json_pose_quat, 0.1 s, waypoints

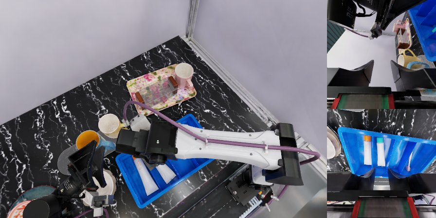R 254 -39 145, 25 1 -97, 8 -100 1, 39. L 362 101 218, 20 -98 7, -9 -9 -99, 56. Camera 153 2 757, 35 -24 -91, -56 -83 0
{"right": {"position": [0.254, -0.039, 0.145], "rotation": [0.001, 0.991, 0.041, 0.127], "gripper": 0.039}, "left": {"position": [0.362, 0.101, 0.218], "rotation": [0.035, -0.105, 0.675, -0.730], "gripper": 0.056}}

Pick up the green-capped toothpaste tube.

{"right": {"position": [0.259, -0.036, 0.131], "rotation": [0.008, 0.991, 0.030, 0.133], "gripper": 0.040}, "left": {"position": [0.358, 0.106, 0.210], "rotation": [0.053, -0.076, 0.680, -0.728]}}
